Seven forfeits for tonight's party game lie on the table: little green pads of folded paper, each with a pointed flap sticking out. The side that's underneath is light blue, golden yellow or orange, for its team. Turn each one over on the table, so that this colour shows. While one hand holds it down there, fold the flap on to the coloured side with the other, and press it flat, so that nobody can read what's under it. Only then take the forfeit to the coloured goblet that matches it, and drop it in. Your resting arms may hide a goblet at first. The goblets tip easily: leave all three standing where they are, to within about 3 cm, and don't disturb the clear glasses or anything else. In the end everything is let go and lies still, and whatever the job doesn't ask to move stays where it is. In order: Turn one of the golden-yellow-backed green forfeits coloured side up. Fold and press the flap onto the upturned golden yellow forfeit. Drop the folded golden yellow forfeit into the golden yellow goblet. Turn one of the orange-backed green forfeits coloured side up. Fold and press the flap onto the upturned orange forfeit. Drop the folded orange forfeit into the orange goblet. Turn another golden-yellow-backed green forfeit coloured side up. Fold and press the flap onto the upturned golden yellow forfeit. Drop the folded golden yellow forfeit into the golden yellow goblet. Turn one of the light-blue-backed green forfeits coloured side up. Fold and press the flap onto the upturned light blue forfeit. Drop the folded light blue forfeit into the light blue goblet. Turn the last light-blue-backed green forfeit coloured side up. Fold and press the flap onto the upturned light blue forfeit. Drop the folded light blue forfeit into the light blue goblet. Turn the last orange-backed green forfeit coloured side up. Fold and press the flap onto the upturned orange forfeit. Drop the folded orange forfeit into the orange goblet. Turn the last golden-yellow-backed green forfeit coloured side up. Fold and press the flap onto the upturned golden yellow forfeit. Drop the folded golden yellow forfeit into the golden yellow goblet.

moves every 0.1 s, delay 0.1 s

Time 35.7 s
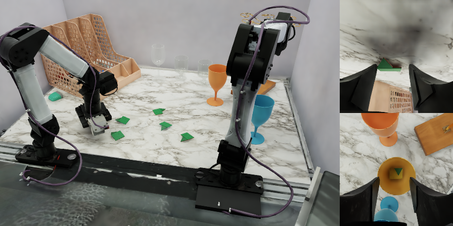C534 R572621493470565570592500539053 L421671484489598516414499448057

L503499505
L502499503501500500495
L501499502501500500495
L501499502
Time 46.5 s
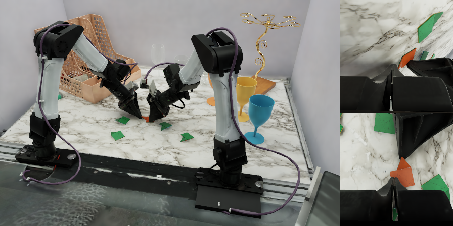C534 R479670485423561515519499598000 L471671491564577498577436506000

R505506503498502498500 L513493501507505502500
R505506503498502498500 L515490502507505501500
R504505503498502498500 L513490503507504500500
R504505503499502498500 L510491504506503500500
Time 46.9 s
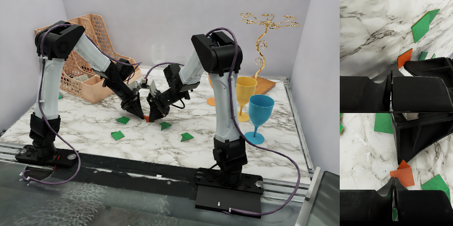C534 R479670485422561515518500598000 L473671490563578498578437503000

R504505502 L507493504505503500500
R504505501 L506493504505502500500
R504505501 L506493504505502500500
R504505501 L506493504505502500500
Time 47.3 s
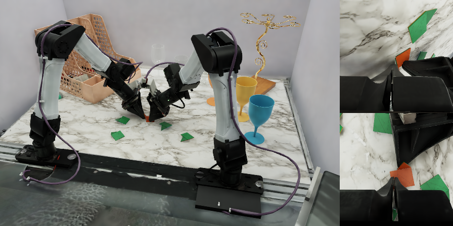C534 R479670485422561514518500598000 L474670490563578499578437502000

R504505500 L506493504505502500500
R503504500 L508493504504503500500
R503504500 L509495503503503500500
R503504500 L506498501
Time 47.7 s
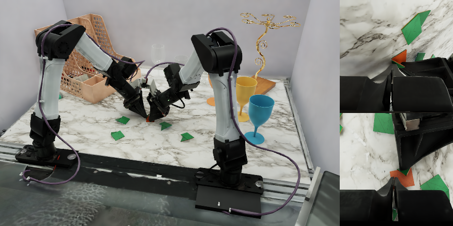C534 R479670485422561514518500598000 L476669491563577500577437498000

R503504500 L504504498
R503504500 L501510496497501502500
R503504500 L501510496497501502500
R503504500 L500513497496501502500
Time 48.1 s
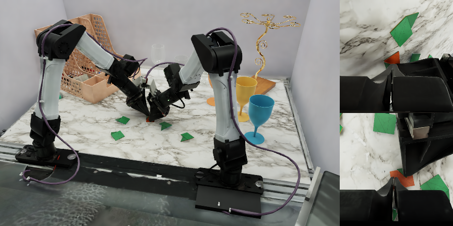C534 R479670485422561514518500598000 L478668492564577501577436495000

R503504500 L499514496496500503500
R503504500 L498513496496500503500
R503504500 L497511496496500502500
R503504500 L497509496497500502500
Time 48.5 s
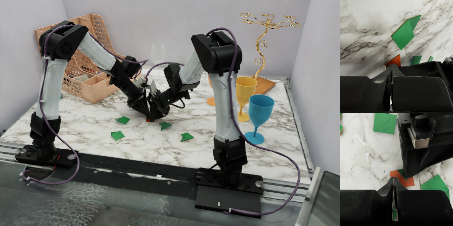C534 R479670485422561514518500598000 L479669492563577500577437495000

R503504500 L497508496497500502500
R503504500 L497508496497500502500
R503504500 L497508496497500502500
R503504500 L497507496497500502500
R503504500 L497507496497500502500
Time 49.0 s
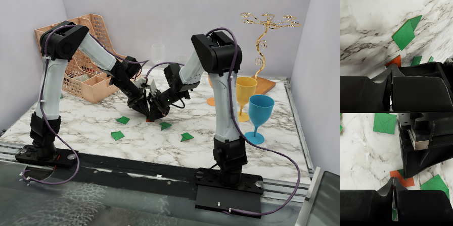C534 R479670485422561514518500598000 L479670492563577500577437495000

R503504500 L497507496
R503504500 L496507496
R503504500 L496506497
R503504500 L496506497
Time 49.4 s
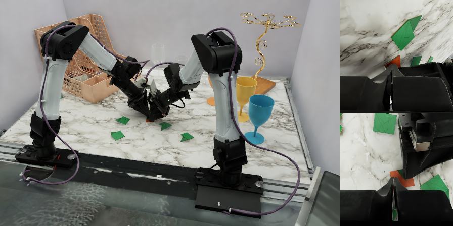C534 R479670485422561514518500598000 L479670492563577499577437495000

R505500497 L494500497499499501500
R507495494 L491495497501498500500
R511490490497500493500 L479490494
R516485485495499487500 L467487492501496500500
R517484486495494477514 L449483484500499501500
R514484489496488470509 L437480482499502501500
R502481497500485471531 L431473483500504499500
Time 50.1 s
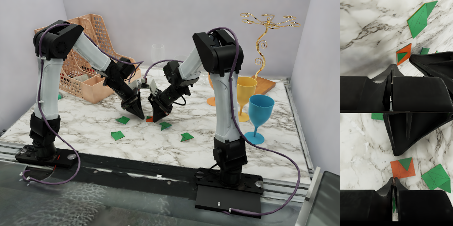C534 R484669484432572512520502598006 L470669488561579498579439498000

R492485499502484474521 L430470480501507497500
R490497493500486479538 L435472479501508496500
R491501493500488483522 L442475479500508496500
R490498496501491490525 L454479482500506496500
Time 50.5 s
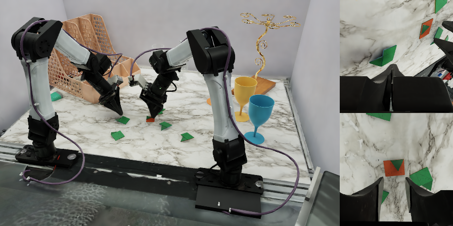C534 R482666488450587507508496600044 L450663487561580499580439496000

R487494499503492495511 L462483484500505496500
R486491499503494499508 L473485489500502496500
R486490498502495502500 L481486493501500496500
R487489497502496503500 L491488494501499496500
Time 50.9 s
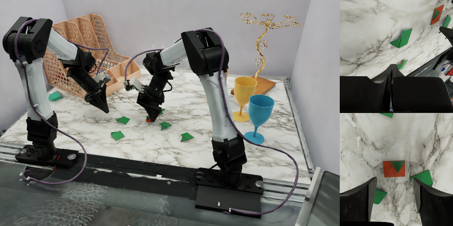C534 R482667488458591505503496600062 L438660485560580497579440495000

R487489497502496504500 L497488495502500496500
R487488497502496504500 L500488495502500495500
R487488497502496504500 L501489495501500495500
R488489498502497504500 L501490495501500495500
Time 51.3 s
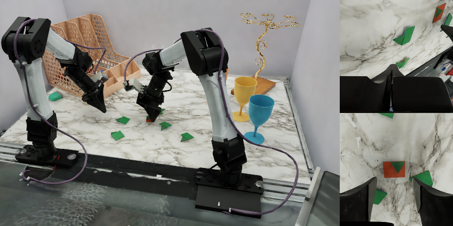C534 R482667488458591505502495600062 L436659485560580498580440495000

R490489498501498504500 L501490495501499496500
R493490500501499503500 L500491496501499496500
R495491501501499503500 L500494496
R497492501 L500498498
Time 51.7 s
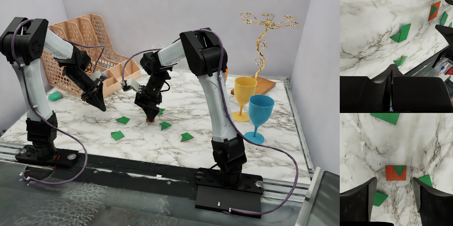C534 R479667488457590505500495600062 L436657484563578499578437494000

R498494499 L500502498
R499495499 L500502499
R500496499 L500502500
hold
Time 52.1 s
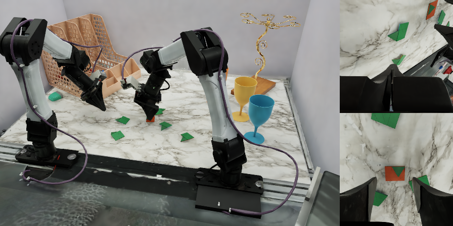C534 R479665488455589505499494600062 L436656484564577499577436495000

hold
R501502499
R501503499
R501502499
R501502500
R501502500
R501502500
R501502500
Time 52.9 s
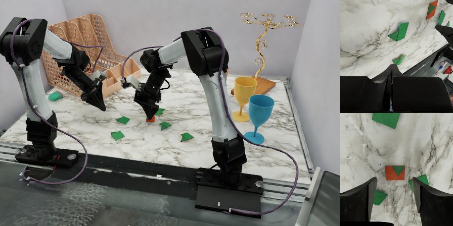C534 R479664488455589505499494600062 L436656484564577499577436495000

R501502500
R501502500
R501502499
R501502499
R501508500498501499500
R501513501
R501516501497501498500
R501517501497501498500
R501520501496501498500
R500519502496501498500
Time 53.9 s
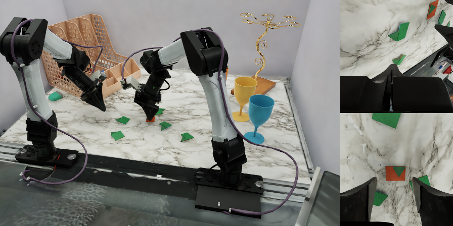C534 R479665488456589505499495600062 L436657484564577499577436495000

R500518503497501498500
R499517504497501498500
R499514504
R499512505
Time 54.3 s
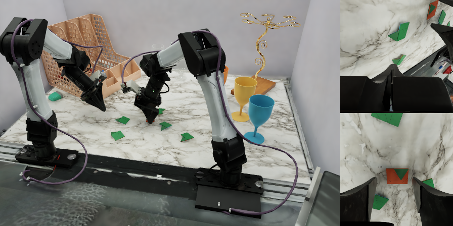C534 R479669487457590502499498600062 L436657484564577499577436495000

R500510504499501499494
R499509504499501499494
R500509504499501499490
R500509504499501499495
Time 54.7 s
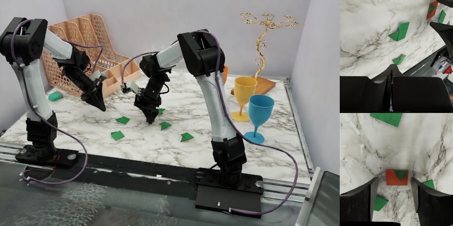C534 R479670487458591501499498600056 L436657484564577499577436495000

R500508504
R499508504
R500507503
R501505502
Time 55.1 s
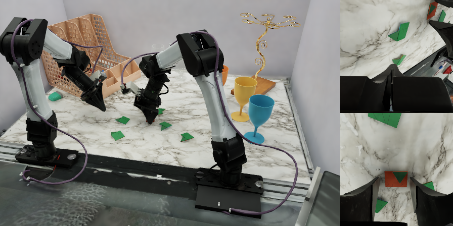C534 R479671488458591501499499600052 L436657484564577499577436495000

R501503501500501500483
R501503501500501500483
R501503500500501500487
R501502499
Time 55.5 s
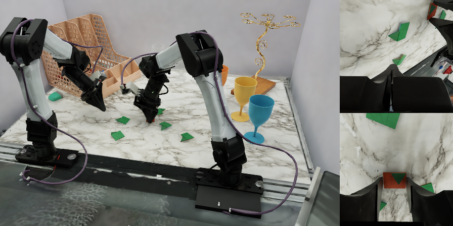C534 R478671488458591501499498600039 L436657484564577499577436495000

R501502499
R501502499
R501503499499500500506
R501502499
R501502499
R500502499
R500502499
R500502498
R500502499
R500502499
R505491492496499497500
R510479484493499495500
R515457483492499495500
R518435485492500496500
R521414496496503500500
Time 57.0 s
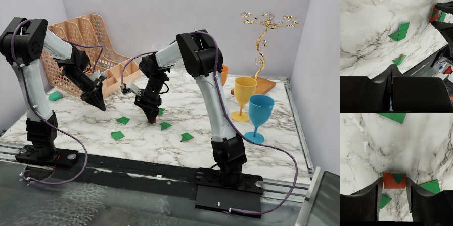C534 R480669485462592495499505600039 L436657484564577499577436495000

R525399502498506504500
R534393509501511508500 L500500500499499501500
R540394512501515511500 L500500499
R546403515502520513500 L501496496497494504514
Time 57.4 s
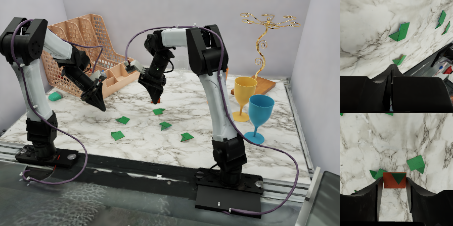C534 R486647491459591499507504600039 L436657484564577499577436495000

R550411517503523515500 L503491493495490506506
R556420521505527517500 L506491487493479513527
R559423525508529518500 L509491481492471518519
R564427531512531519500 L511497472488464522540
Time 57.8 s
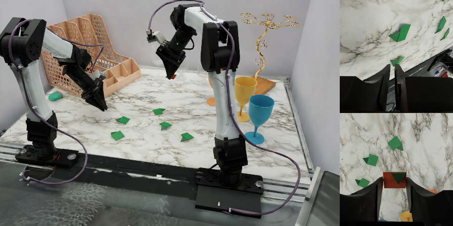C534 R502626502450585514531503595039 L437655483558581502581442505018

R566430536516532519500 L510505467484459524528
R570442538519532518500 L509514466480458523527
R572450541522531516500 L508519465478459522511
R565468534521525512500 L506521467478464519506
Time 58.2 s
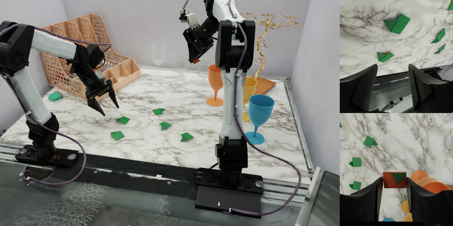C534 R526615514448576540562501578039 L445653475541591508585459534058

R558484528518519509500 L506521469479468516500
R542499519513511506500 L504524472482474513500
R530505514510505503500 L503525474484479511500
R518504507507502502500 L499524476489488509500
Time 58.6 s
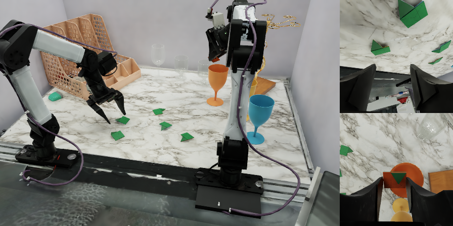C534 R545619522454568557578501563039 L450657468529596501576476560061

R510504502505500502500 L495523477493495507500
R504499501504499501500 L493518484496498505500
R502493500504499501500 L493513489498499504500
R501487501505499500500 L494509494499499503500
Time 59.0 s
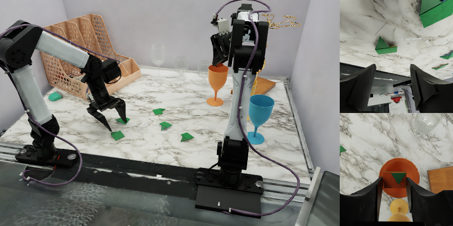C534 R548624522454568558579502561039 L451661463525597496574484566061

R501487501505499500500 L494508495499500503500
R501487501505499500500 L493508494499500503500
R501488501505499500500 L492508493498500504500
R501488500505499500500 L493507494498500503500
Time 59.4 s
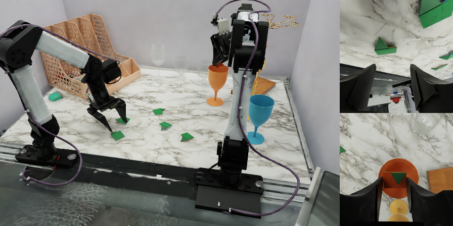C534 R549624523454567558579501561039 L451662463525597496573484566061

R501489499504499500500 L495505495
R500490498503499500500 L497503497
R499490498 L498501498
R499491498
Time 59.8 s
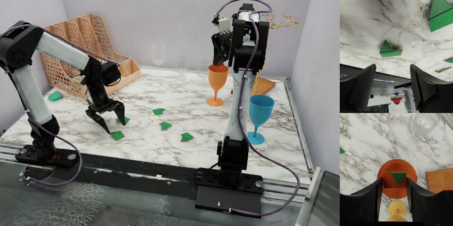C534 R549623523453566559579501561039 L450664461523597495574486566061

R499494499
hold
hold
R500503500
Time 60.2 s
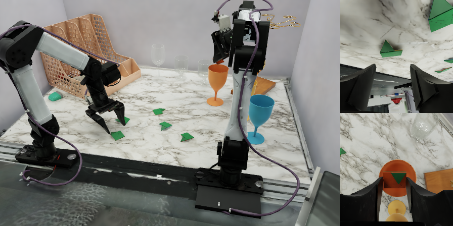C534 R549620523453564561579499562039 L450664461523597495574486566061

R500503500
R500503500
R500503500
R500503500
R500503500
R500503500
R500503500
R500503500
R500503500
R500502500
R500502500499500500514 L500506500498500502500
R500502500499500500514 L500511500496500504500
R500502500499500500512 L500514500495500505500
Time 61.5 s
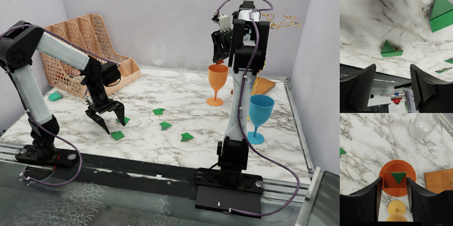C534 R549620523453564561579499562046 L449664461522597493574488566061

R500502500 L502511502496500504500
R500502500 L505506505498500502500
L506503507499500501500
L506504506499500501500
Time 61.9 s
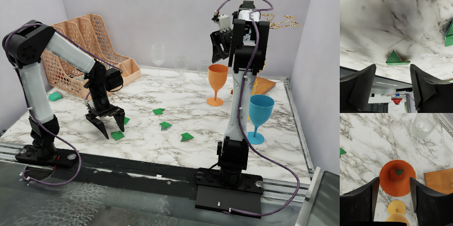C534 R549620523453564561579499562053 L448669460516598487574497567061

R500502500 L505505505499500502500
L505504505
L505503506500500501500
L505500506501500500495
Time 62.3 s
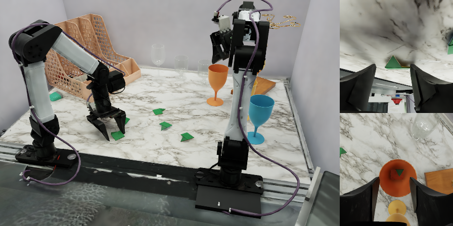C534 R549621523453565560579500562053 L449671460513598484575501567061

R500498501 L505499507501500499495
R500498501 L504499506
R500498501 L503499505
R501498501 L503499505
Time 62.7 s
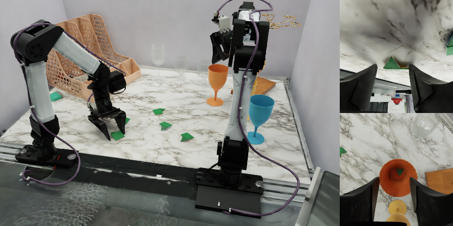C534 R549621522453565560579500562053 L449672460513598484575501567057

R501498501 L503499505
R501498501 L503499505502500499495
R500498501 L503499504502500500495
R500498501 L502499503
L502499503
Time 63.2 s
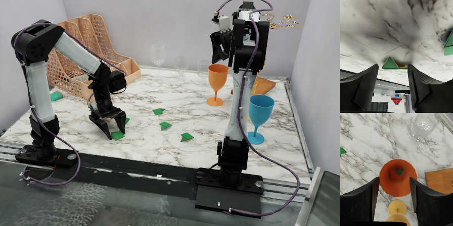C534 R549621523453565560579500562053 L449671461513598484575501567052

L501499502
hold
L500500500500500500482
L500500500500500500482
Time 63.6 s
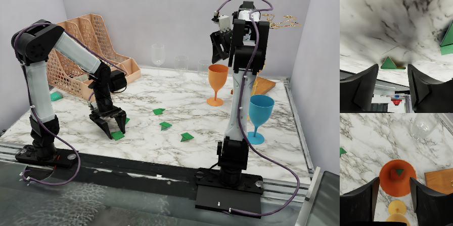C534 R549621523453565560579500562053 L450671461513598485575501567050

L501500500500500499487
hold
hold
hold
L500500499499500500506
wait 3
L496490498498501504500
L492481497497502507500
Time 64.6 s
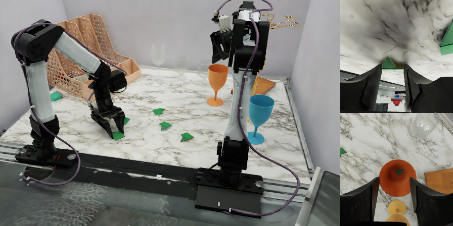C534 R549621523453565560579500562053 L450671461513598485575500567039

L500469507505512512500
L505463515513523516500
L515466521523536517500
L517474525529543518500
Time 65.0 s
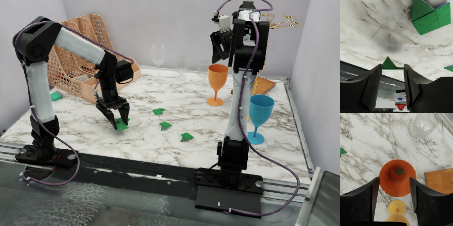C534 R549621523453565560579500562053 L455662466507599493581499558039

L515484522532545516500
L515487523535546514500
L519486524537546508500
L527483526540547503500
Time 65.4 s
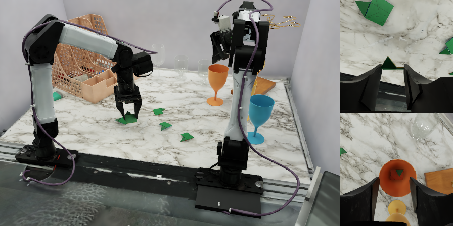C534 R549621523453565560579500562053 L463656469500599516597497524039

L534479527542547495500
L536475525543548490500
L534471521542548484500
L538467520542548479500
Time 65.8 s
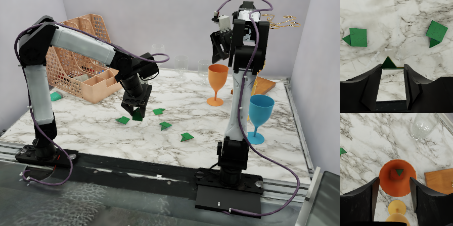C534 R549621523453565560579500562053 L471654472518587546595496471039

L539464516541549474500
L541461511540551470500
L541459505538553465500
L540455501536555461500
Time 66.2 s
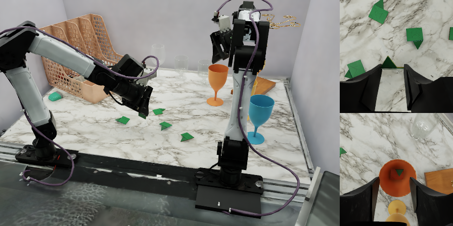C534 R549621523453565560579500562053 L477652473555566551571495430039

L532456503533554458500
L528455500532555456500
L522467500527551459500
L516481499522549464500
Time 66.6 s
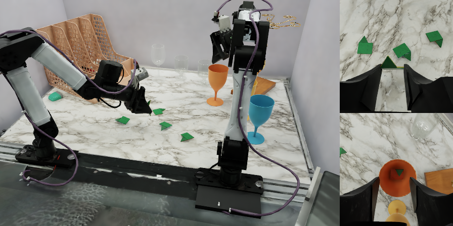C534 R549621523453565560579500562053 L481650477588536530535494406039

L516497506516539471500
L516506514511530476500
L522503516511518482500
L524499519511508487500
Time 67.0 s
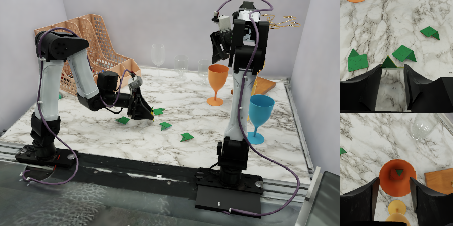C534 R549621523453565560579500562053 L484661482598518503505490401039

L513495510510504490500
L503497505508503492500
L492499502506503494500
L488499499505503495500
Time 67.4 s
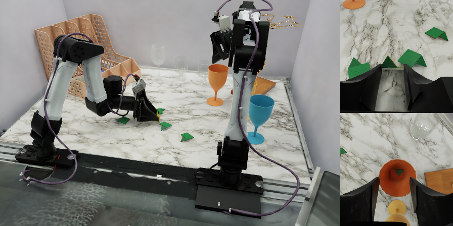C534 R549621523453565560579500562053 L488665485599512499500494400039

L482498500504503497500
L477499498503502498500
L475500496502502499524
L473501495502502500524
